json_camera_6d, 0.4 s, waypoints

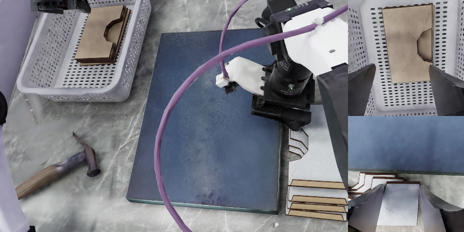R 225 -5 733, -1 47 88, 18 -87 47, 50. L -239 -257 906, 40 -14 91, 92 7 -39, 76. Camera 717, -30 -45 -84
{"right": {"position": [0.225, -0.005, 0.733], "rotation": [-0.984, -0.158, 0.079, 0.177, -0.866, 0.468], "gripper": 0.050}, "left": {"position": [-0.239, -0.257, 0.906], "rotation": [0.009, -0.987, -0.158, 0.917, 0.071, -0.392], "gripper": 0.076}}

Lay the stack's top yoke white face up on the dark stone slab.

{"right": {"position": [0.172, -0.045, 0.717], "rotation": [-0.995, -0.092, 0.042, 0.101, -0.885, 0.454], "gripper": 0.009}, "left": {"position": [-0.259, -0.204, 0.844], "rotation": [0.154, -0.974, -0.166, 0.835, 0.218, -0.505], "gripper": 0.076}}
